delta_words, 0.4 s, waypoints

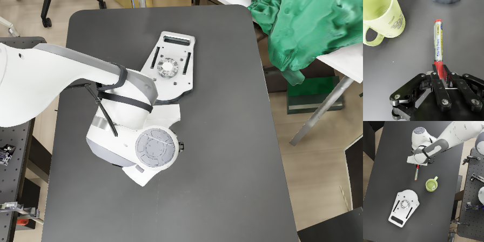R -54 839 325, -4 93 37, 100 1 10, 16. Camera 910, 1 90 44, 100 -1 0

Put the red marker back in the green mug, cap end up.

R left 84 up 139 away 38 tipnear 28 tipright 3 close 16
